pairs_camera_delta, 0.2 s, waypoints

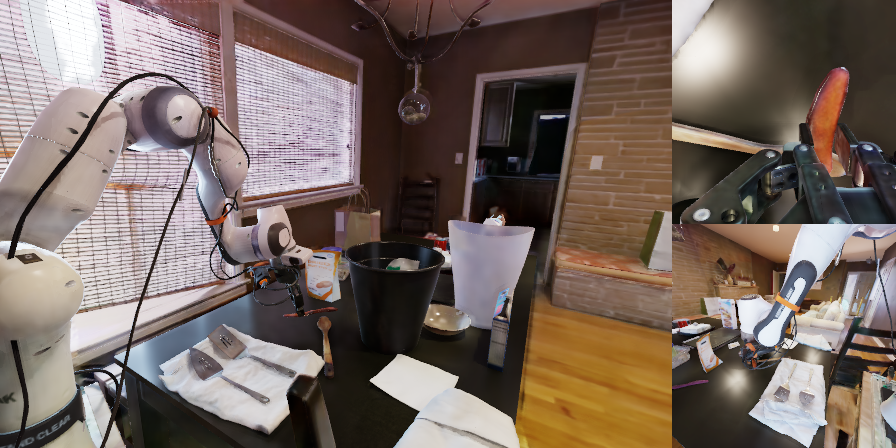R -114 273 1030, 22 94 26, -34 -17 93, 25. Camera 556, 1 -98 -21

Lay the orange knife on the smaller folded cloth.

position x=+3 y=-10 z=-40 rotation rx=+2.4 ry=-3.3 rz=-1.1 grip=-24
